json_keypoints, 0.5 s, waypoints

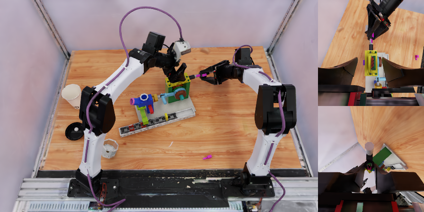R 474 -168 137, 50 63 -59, -63 -20 -75, 29. L 445 -56 202, 25 -80 -54, -96 -29 -1, 80. Camera -179 3 955, 51 4 -86, 1 -100 -4
{"right": {"points": [413.9, -243.5, 208.5, 489.1, -162.7, 155.4, 458.0, -172.6, 118.9]}, "left": {"points": [415.6, 41.0, 266.5, 397.0, -70.0, 201.3, 493.0, -41.2, 201.9]}}

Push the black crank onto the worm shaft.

{"right": {"points": [415.9, -252.9, 209.0, 478.4, -170.7, 147.1, 465.9, -174.9, 132.1]}, "left": {"points": [415.7, 40.7, 268.1, 396.7, -69.8, 202.1, 492.8, -41.2, 202.7]}}
